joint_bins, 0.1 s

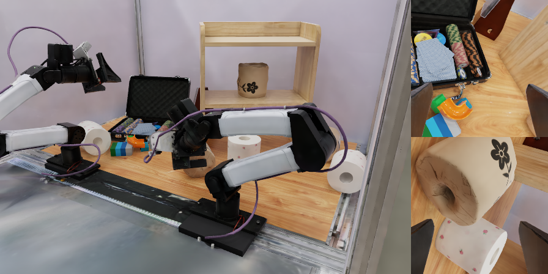R joints 87 31 19 -30 31 -62, 130 -126 128, 56 60 -57, 43 38 82, 86. L joints -5 11 36 -33 0 -27, 190 271 280, 99 -10 -14, -3 -89 46, 91. Camera -668 -616 553, 80 45 -38, 49 -87 0

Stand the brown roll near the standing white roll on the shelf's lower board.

133 131 124 135 129 115 238 128 128 128 128 128 128 255
